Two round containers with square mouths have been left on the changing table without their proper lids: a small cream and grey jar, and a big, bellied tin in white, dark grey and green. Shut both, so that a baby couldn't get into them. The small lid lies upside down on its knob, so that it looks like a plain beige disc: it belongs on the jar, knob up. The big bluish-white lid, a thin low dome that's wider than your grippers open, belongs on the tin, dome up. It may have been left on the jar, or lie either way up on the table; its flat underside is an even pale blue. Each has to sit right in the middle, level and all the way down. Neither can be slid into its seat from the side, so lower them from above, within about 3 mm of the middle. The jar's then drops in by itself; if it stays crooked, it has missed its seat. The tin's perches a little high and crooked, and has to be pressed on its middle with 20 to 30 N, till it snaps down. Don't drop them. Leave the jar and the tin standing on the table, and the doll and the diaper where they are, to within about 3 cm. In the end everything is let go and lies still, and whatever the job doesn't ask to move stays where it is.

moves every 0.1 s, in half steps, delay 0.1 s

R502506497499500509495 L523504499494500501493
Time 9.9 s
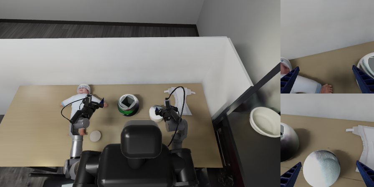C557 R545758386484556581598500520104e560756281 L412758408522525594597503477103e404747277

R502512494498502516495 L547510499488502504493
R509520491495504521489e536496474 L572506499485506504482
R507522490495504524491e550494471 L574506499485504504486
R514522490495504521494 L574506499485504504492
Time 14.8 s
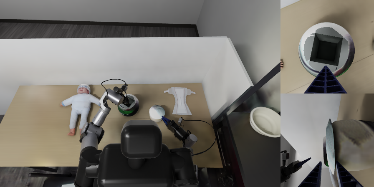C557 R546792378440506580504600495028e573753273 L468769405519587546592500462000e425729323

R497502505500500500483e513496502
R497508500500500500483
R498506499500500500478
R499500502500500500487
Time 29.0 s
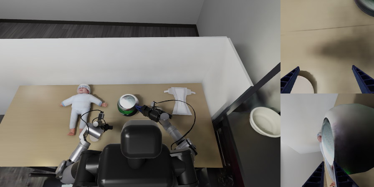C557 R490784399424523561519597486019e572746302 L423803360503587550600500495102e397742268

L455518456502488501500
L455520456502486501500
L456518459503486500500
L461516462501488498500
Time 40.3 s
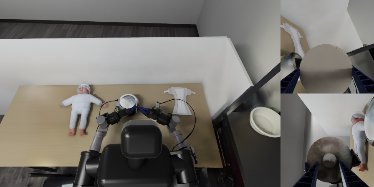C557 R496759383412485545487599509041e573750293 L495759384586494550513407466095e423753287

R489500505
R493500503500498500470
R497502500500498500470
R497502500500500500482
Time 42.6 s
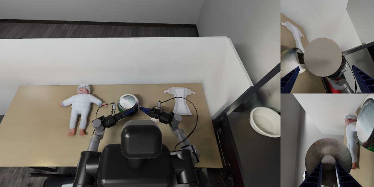C557 R501762384410493544497599510026e577747295 L486761377586494550513407467102e419753280

R518518506505498476490 L450502467e465490470
R521514508506498477490 L449510469
R520516507506496475490 L476504485
R526520509506496467490 L493500495
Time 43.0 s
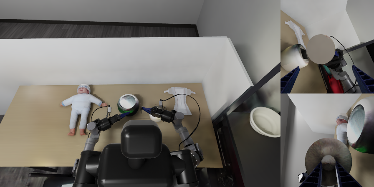C557 R505766385409507542514598513026e583744297 L479761373586494550513407467102e414752276

R529518511507494466490
R526518509509494467490
R524518507510496465490
R523518506508496464490
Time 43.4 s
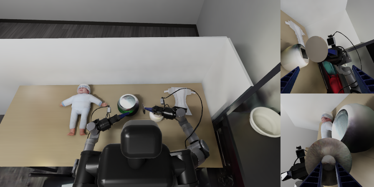C557 R511771387413527540537591519026e590737300 L479761372586494550513407467102e414752275

R521514505507494466490
R520514507507494466490e520472517
R518514506508494464490e516474516
R515510506509494467490
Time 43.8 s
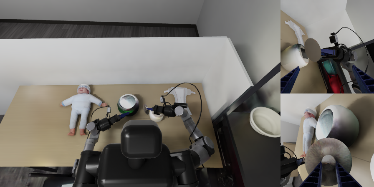C557 R515775388421547539558577524026e595731303 L479761372586494550513407467102e414752275

R515508506509494467490
R512508504508496469490
R506502502505496479490
R504502501505496479490
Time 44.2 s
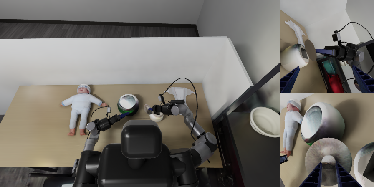C557 R518776389431561539572563530026e598725307 L479761372586494550513407466102e414752275

R509506504506496475490
R503502502507496480490
R506502502505496476490
R509504501506494467490
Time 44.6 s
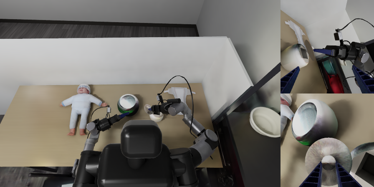C557 R520778389442571540581548532026e598722311 L479761372586494550513407466102e414752275

R502498504510494465490
R500500500509494467490
R498500499504496481490
R496498499
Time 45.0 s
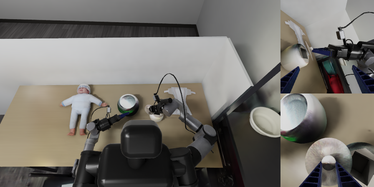C557 R521778390456580542588529537026e596719315 L479761372586494550513407466102e414752275

hold
hold
hold
R515506503501498491490
R529512504502500484490
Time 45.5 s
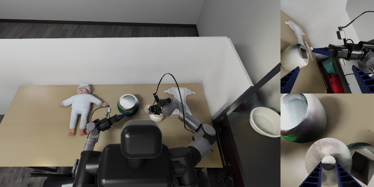C557 R521779390457580542589527538026e596718316 L479761372586494550513407466102e414752275

R550520506501500474490
R563528508502500467490
R560530508502500470490
R555532505501502471490
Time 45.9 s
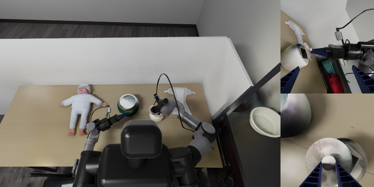C557 R533784391475587543592507538026e595717318 L479761372586494550513407466102e414752275

R534528504500502483490
R510526503
R503524502
R504526498
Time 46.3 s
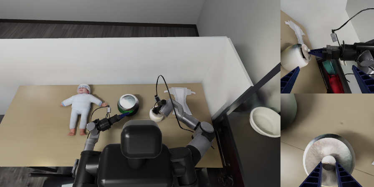C557 R537789392482588544593500538026e594717318 L479761372586494550513407466102e414752275

R501516498500500500515
R503508500500500500515
R502502501500500500511
hold
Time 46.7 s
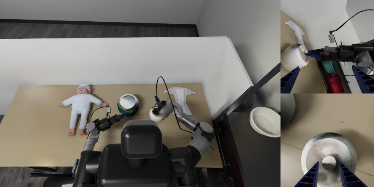C557 R537791391482588544593500538038e594718318 L479761372586494550513407466102e414752275

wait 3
R502476494
R504452491
R503432495
R502432494
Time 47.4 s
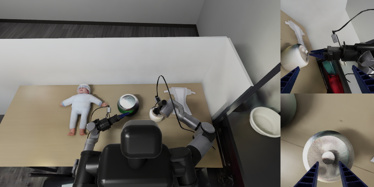C557 R538786390482589543593500537039e595716318 L479761372586494550513407466102e414752275

R500458497e506494499
R499484502e498506499
hold
hold
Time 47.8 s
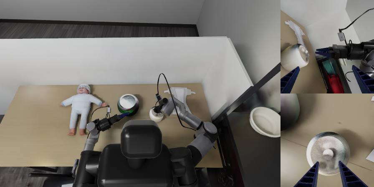C557 R538779389482588543593500537039e596714318 L479761372586494550513407466102e414752275

hold
hold
hold
hold
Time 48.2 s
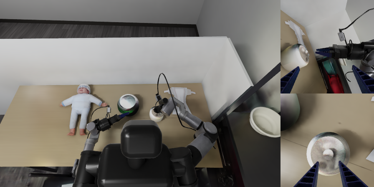C557 R538779389482588543593500538039e596714318 L479761372586494550513407466102e414752275

hold
hold
hold
hold
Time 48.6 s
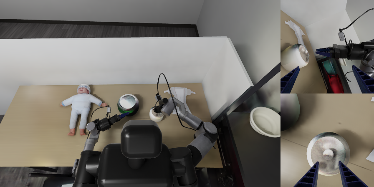C557 R538779389482588543593500538039e596714318 L479761372586494550513407466102e414752275

hold
hold
hold
hold
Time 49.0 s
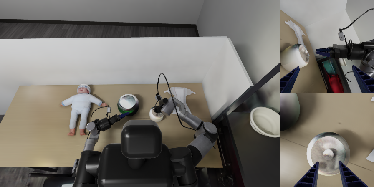C557 R538779389482588543593500538039e596714318 L479761372586494550513407466102e414752275

done
